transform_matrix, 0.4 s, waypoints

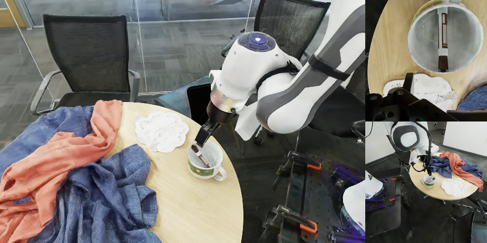R 473 -8 181, 23 -5 -97, 20 98 0, 88. Camera 349 462 723, 29 -65 -71, -91 -42 1
matrix: -0.953 0.202 0.225 0.473 0.196 0.979 -0.050 -0.008 -0.231 -0.003 -0.973 0.181; gripper: 0.088

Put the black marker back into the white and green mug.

matrix: -0.955 0.201 0.218 0.471 0.195 0.980 -0.048 -0.008 -0.223 -0.003 -0.975 0.182
